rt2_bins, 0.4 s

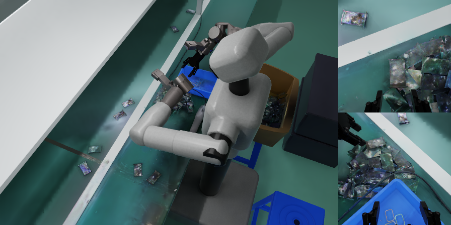R 316 -352 127, 43 52 -74, 77 -64 0, 70. L 360 -131 83, 44 -17 -88, -35 -94 1, 50. Camera -24 676 1236, 23 -53 -81, -92 -40 0

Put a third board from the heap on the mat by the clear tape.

0 128 128 128 128 128 128 0 128 127 127 128 128 128 73
